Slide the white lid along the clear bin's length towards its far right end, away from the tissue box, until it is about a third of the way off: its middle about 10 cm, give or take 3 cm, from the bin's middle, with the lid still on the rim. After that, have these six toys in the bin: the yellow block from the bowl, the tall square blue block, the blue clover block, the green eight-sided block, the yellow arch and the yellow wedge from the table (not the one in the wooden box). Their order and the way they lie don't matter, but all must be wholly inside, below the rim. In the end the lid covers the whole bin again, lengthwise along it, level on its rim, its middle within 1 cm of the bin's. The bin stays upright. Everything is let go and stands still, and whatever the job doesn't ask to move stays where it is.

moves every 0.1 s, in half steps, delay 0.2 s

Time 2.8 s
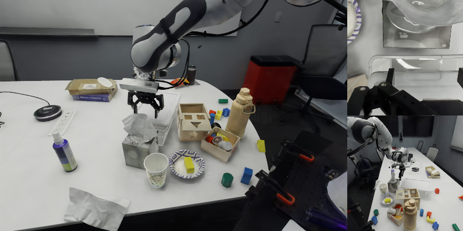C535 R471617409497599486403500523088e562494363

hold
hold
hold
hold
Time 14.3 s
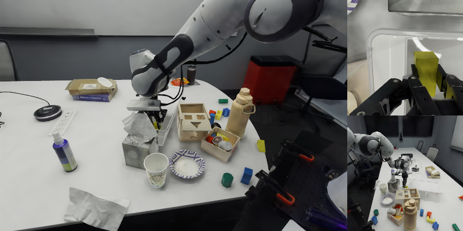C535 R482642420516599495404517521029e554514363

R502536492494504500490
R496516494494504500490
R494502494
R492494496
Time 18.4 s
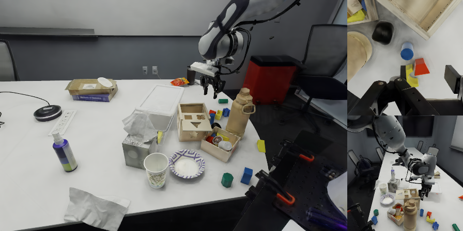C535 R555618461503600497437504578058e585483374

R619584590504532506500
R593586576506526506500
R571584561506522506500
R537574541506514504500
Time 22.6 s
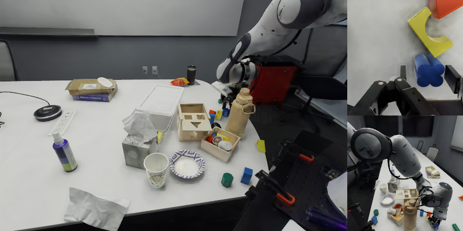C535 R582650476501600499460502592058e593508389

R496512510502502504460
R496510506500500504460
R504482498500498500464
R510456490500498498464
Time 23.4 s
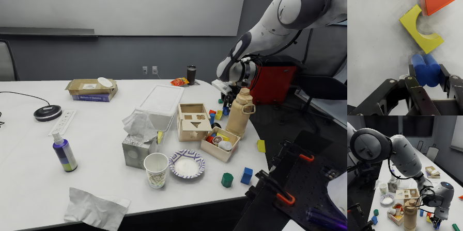C535 R582645480500600502460498592036e594504388

R453382431494478492490
R421378413494472492490
R396376398492468492490
R386374390492466492490
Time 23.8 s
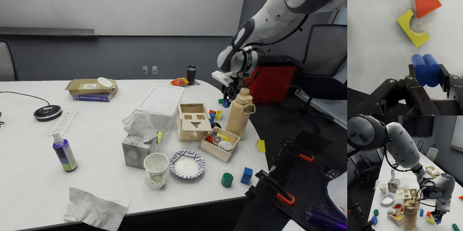C535 R576632478500600503454498589036e591495384

R384380386492466492490
R388386388494466494490
R388400388494466492490
R386412388494466492490
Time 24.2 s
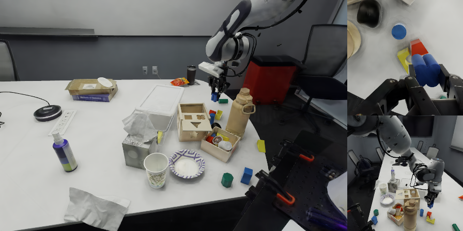C535 R553617467500600501440499580036e585484375

R378428394494466492490
R372442400494466490490
R368462404494464490490
R363476412494464490490
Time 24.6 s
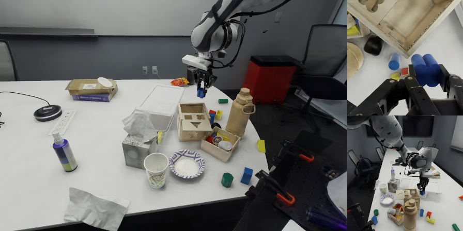C535 R531606453500600499426501568036e580478367

R363488416496462490490
R361496422498462490490
R361508424498460492490
R359516426498458492490
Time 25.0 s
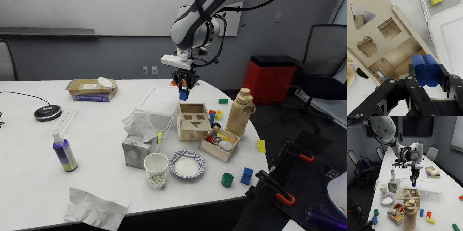C535 R507603439502600496415503552036e573479362

R365526430498460492490
R371532436500460492490
R391544448500464492490
R407552458500468492490
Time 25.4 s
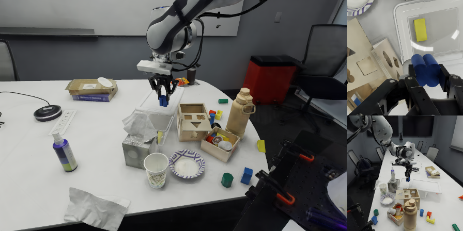C535 R484606425502600495407504536036e565486360

R438568477502476494490
R462580491504482496490
R486608504500488496490
R496628512498490496490
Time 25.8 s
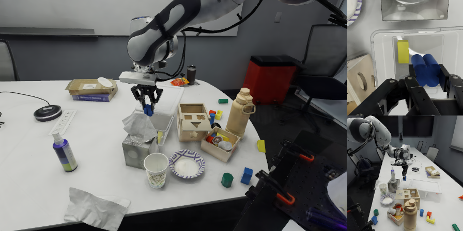C535 R472617418504600494403505525036e557499360

R500634516494492496490
R498632516492492498490
R494612512492494498490
R490592506496496498490
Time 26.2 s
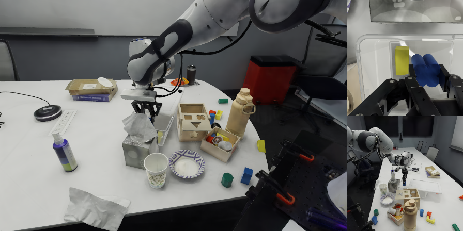C535 R473637419506599491403508523036e555513362

R490564500
R490542496
R490518494
R492502496
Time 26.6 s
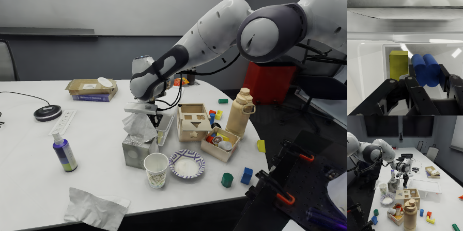C535 R473648420505599490403508524036e554524364

R496494494
R498492492498496496490
R502494492498496494490
R502496490498496494490
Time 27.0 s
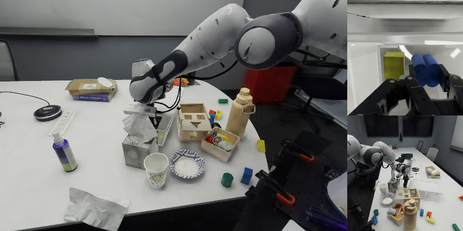C535 R472649420505599490403507524036e554526364

R500498492
R500500494
hold
R504500502
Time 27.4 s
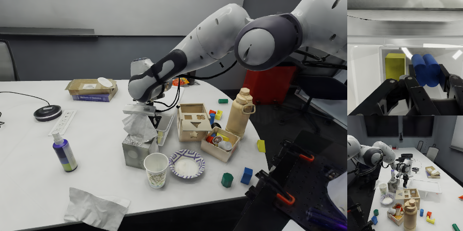C535 R471648419507599489403509522036e553527364

R504500504
R504498504
hold
hold
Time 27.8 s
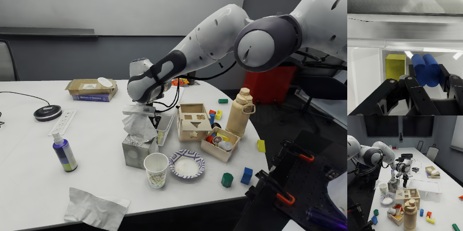C535 R472648419507599490403510522036e553527363

hold
hold
hold
R500498498500500500514
R500498500500500500509
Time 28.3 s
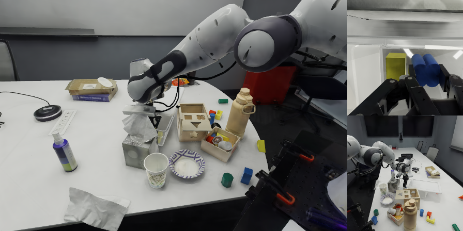C535 R472648419508599490403510522036e553527363

R502478498502500502509
R504458498504500504500
R504426498506498504500
R508400496508498502500
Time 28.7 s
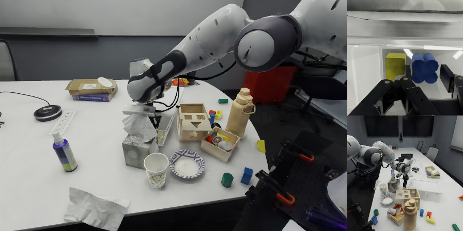C535 R471646420506599491403508522045e553524363

R516382490510500502507
R522374484512502502507
R532384485510504500505
R542396487506504498500
